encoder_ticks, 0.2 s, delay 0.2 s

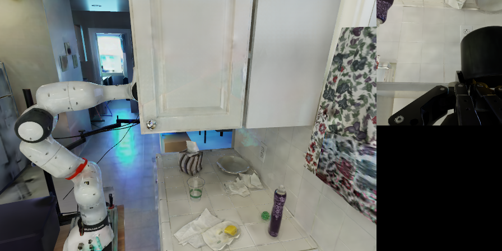R joints 5 -37 -5 -126 -12 140 12, 528 -17 497, 78 -9 -62, 10 99 -1, 6. Camera 173 -894 769, 29 89 -35, 95 -31 0
2111,1628,1997,619,1906,3642,2185,6

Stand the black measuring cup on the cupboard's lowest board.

2041,1746,2058,875,1876,3468,2279,0
